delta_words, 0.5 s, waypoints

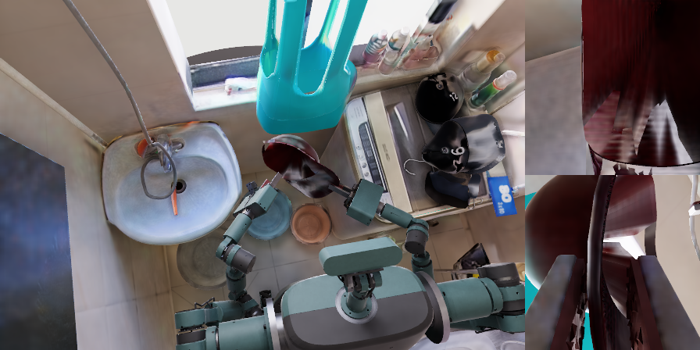R 222 1134 249, -87 9 48, -44 -56 -70, 11. L 28 1126 264, 49 38 79, 49 -86 11, 60. Camera 2127, 0 97 24, 100 0 0

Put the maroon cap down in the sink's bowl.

R near 1 tipaway 0 close 11 L right 6 down 6 near 4 tipaway 5 ccw 2 tipleft 5 close 1
